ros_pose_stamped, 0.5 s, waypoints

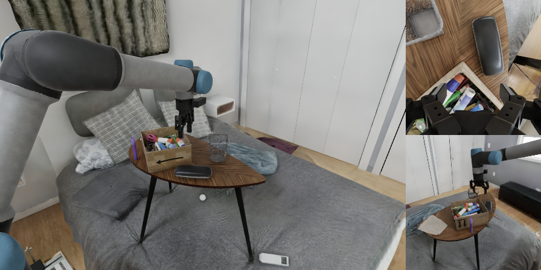R 707 -24 163, -10 -2 -99, -99 -5 10, 78. Camera -75 -454 586, 82 37 -44, 40 -92 -1
pose: {position: {x: 0.7072, y: -0.0235, z: 0.1626}, orientation: {x: 0.723, y: -0.689, z: -0.028, w: 0.044}}
gripper: {position: 0.0779}

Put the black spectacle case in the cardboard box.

pose: {position: {x: 0.6520, y: -0.0842, z: 0.1040}, orientation: {x: 0.799, y: -0.597, z: -0.058, w: -0.043}}
gripper: {position: 0.0784}
